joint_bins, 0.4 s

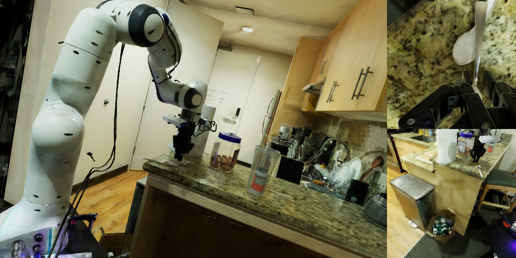R joints -17 9 30 -119 -5 125 20, 546 119 34, -2 0 -100, 10 99 0, 23. Camera -211 -669 341, 71 69 -15, 70 -66 26

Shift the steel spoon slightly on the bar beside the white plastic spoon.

129 131 127 126 126 132 129 70
